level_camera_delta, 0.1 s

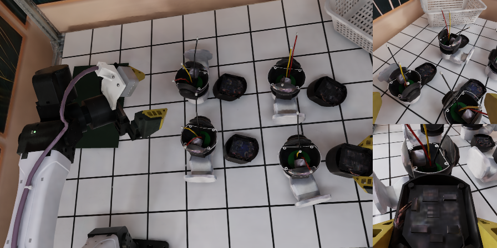R 212 776 207, -88 39 27, 28 -4 96, 60. L -200 616 329, 78 43 46, 51 0 -86, 91. Camera 877, -19 91 38, 98 20 0

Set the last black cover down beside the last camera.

R503547497494506497482 L500500500500500500501
